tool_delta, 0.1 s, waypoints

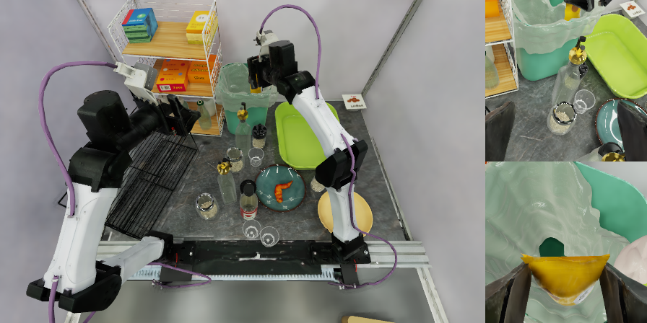R 41 543 671, -40 37 84, 90 0 43, 55. L -162 427 403, 51 16 84, 86 -20 -48, 84. Camera 859, -2 86 50, 100 2 0

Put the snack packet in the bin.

R515498517500511499496 L500500500
